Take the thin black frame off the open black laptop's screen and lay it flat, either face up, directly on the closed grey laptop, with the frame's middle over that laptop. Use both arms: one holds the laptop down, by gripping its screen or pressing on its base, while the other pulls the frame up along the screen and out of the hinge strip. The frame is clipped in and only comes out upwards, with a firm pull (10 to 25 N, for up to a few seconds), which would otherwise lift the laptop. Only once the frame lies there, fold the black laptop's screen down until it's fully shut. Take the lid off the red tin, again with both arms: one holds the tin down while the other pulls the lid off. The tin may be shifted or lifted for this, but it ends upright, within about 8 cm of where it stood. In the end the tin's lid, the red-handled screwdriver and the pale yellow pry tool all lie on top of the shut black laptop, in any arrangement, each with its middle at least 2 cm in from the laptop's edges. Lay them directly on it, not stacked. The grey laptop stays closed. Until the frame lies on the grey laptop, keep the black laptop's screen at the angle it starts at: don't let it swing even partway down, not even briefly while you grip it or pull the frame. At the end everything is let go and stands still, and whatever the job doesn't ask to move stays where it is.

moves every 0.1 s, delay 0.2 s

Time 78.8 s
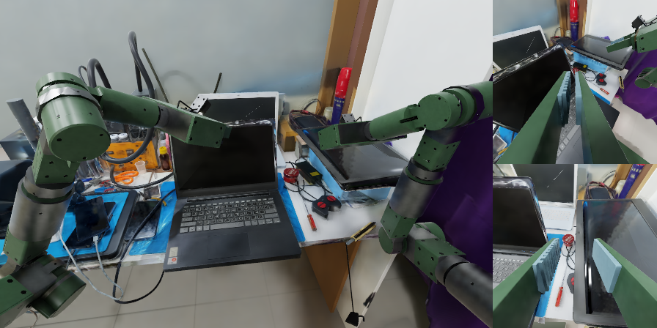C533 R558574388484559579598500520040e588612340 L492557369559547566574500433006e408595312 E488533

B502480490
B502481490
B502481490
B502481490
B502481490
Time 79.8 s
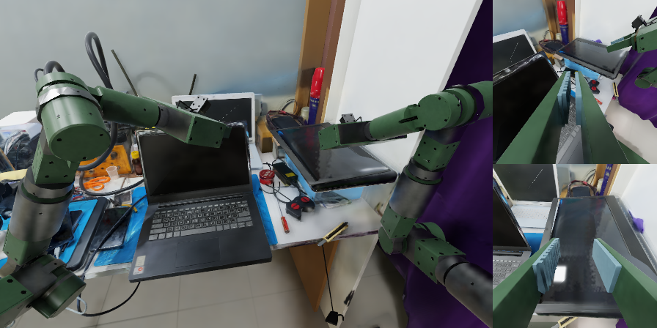C533 R555570388484559580598500520040e586607340 L489552369559547566574500433006e406590313 E488533

B502481490
B501486493
B501491495
hold
hold
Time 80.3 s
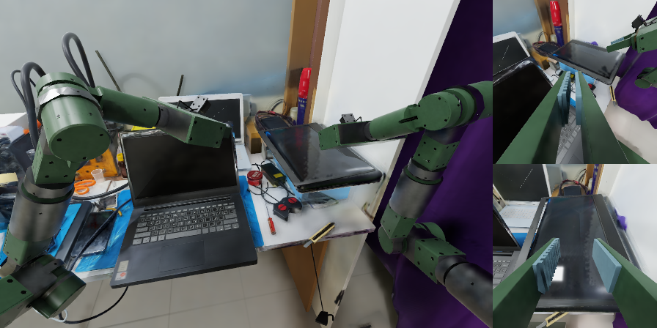C532 R556571388484559579598500520040e585608340 L490553369559547566574500433006e406591312 E488533

hold
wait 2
L497500506499498499500e501499500
L491499522498493499500e503496501
L481497541497486498500e506492503
L472497555496481498500e509489504
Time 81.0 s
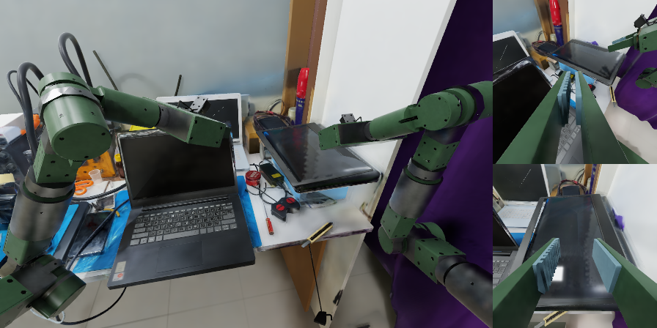C532 R555571388484559579598500520040e585608340 L485553375554548569579498439006e407589313 E488533

L462499563495477498500e511486504
L454502566495474498500e512484504
L449506563495473499500e512483504
L447510556495474501500e513482504
L448512547495476502500e513483503
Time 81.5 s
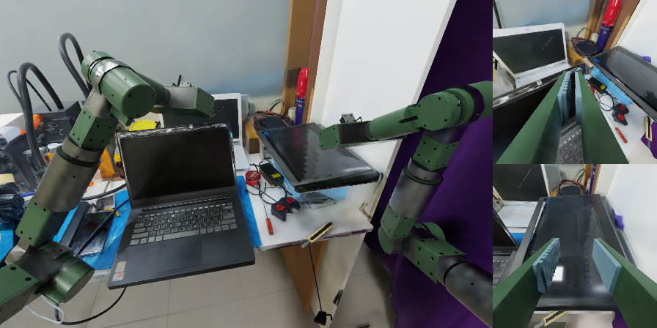C532 R555571388484559579598500520040e585608340 L465555405525554581597492476006e411583314 E488533

L452513537495479502500e512484503
L460513526495483502500e510486502
L471510517497487502500e508490501
L483505509498493502500e505494501
L494502503e502497500
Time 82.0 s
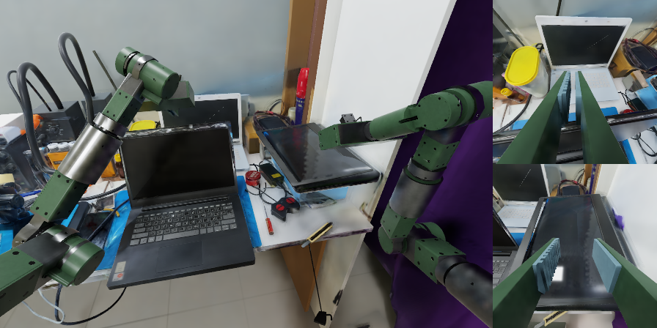C532 R555571388484559579598500520040e585608340 L443561423493561579599495512006e416576315 E488533

hold
hold
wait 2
R500501500500500500506 L500506502499500499500
R500501500500500500506 L499513503497499499500
L499514503495499499500
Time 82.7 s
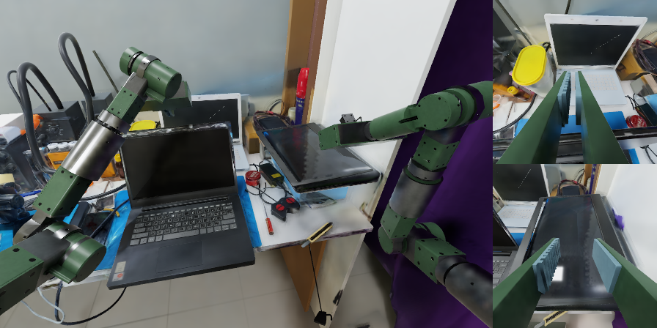C532 R555571388484559579598500520044e585608340 L441562424491562578599496514006e417575315 E488533

L500514503495500499500
L500513503496500499500e493495501
L500514502496500499500e492495502
L499513503496500499500
L499514503495500499500
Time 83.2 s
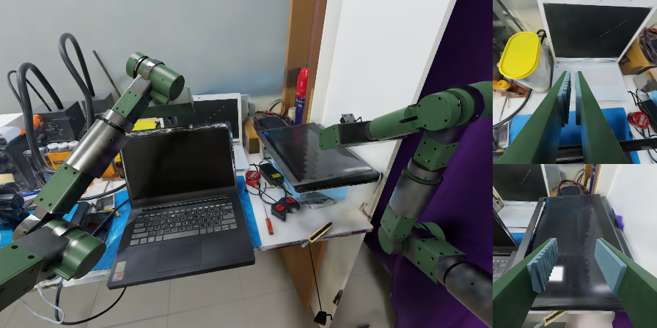C532 R555571388484558580598500520046e585608340 L442570426492568573599495514006e417573316 E488533

Re494503498 L500509502497500499500
R499502496500501500500e491503498 L501499495
R497503492500503501500 L502494490501500500500
R498504491500504500500 L503494488
R499504491499504499500 L503495488501500500500e492506500
